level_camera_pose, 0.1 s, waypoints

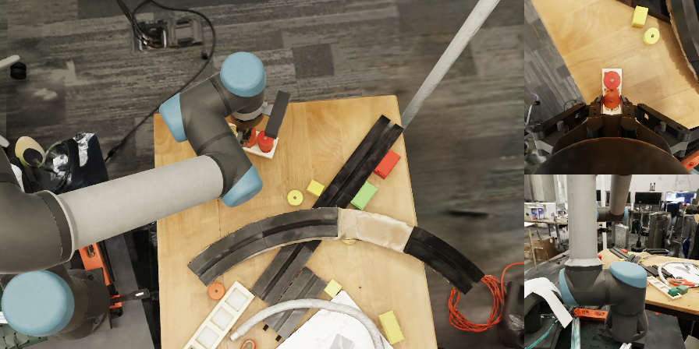R -27 1097 391, 1 100 0, -31 0 -95, 34. Camera 1181, 0 97 25, 100 0 0
R493774348501600500469500405034

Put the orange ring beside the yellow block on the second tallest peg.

R494777347500600500468500405000
